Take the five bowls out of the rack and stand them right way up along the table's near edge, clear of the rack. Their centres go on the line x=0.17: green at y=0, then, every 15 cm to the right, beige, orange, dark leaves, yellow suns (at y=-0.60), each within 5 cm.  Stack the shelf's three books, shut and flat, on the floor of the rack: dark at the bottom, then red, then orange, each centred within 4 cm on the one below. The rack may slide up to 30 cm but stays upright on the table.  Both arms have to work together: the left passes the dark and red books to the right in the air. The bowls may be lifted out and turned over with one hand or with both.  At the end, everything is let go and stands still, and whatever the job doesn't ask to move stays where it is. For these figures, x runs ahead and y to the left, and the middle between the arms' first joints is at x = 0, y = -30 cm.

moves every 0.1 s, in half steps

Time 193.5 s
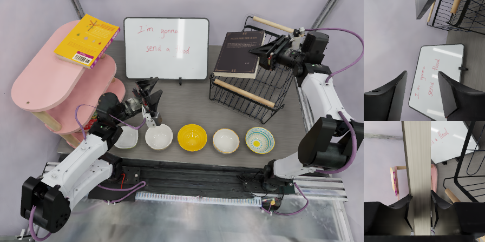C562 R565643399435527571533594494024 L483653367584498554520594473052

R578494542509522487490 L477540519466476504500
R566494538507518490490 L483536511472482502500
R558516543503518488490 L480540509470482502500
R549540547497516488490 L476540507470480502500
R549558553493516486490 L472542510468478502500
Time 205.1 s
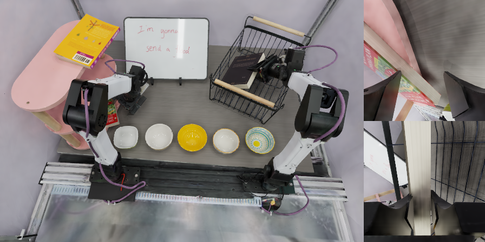C562 R579685415459553574551581471024 L431713379464590526578544456070

L589542513493500478500
L577536512493498484500
L534490506494494506500
L502450502495490522500
L485454491498484536500
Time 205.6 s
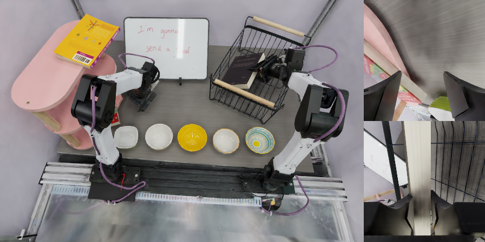C562 R579685415459553574551581471024 L444710384466590527579543457070

L479476481502478542500
L476502467502472544500
L476514465504470544500
L472510471510468543494
L473502477516470543494
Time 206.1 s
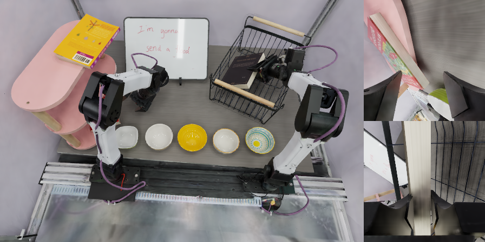C562 R579685415459553574551581471024 L442706380442578526572563471066

L473500479519470545494
L475502481521472545500
L479506481521474547500
L481506481521474547500
L483506483521476547500
